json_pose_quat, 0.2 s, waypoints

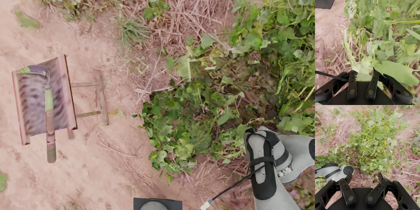R 348 -357 520, 47 -3 -88, 1 -100 4, 90. L 332 -109 41, -11 38 -92, 99 16 -5, 51. Camera 506 139 1033, 0 16 -99, 0 -99 -16
{"right": {"position": [0.348, -0.357, 0.520], "rotation": [0.017, 0.970, 0.011, 0.243], "gripper": 0.090}, "left": {"position": [0.332, -0.109, 0.041], "rotation": [0.167, -0.638, -0.743, -0.112], "gripper": 0.051}}

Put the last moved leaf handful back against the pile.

{"left": {"position": [0.329, -0.109, 0.086], "rotation": [0.151, -0.647, -0.740, -0.105], "gripper": 0.062}}
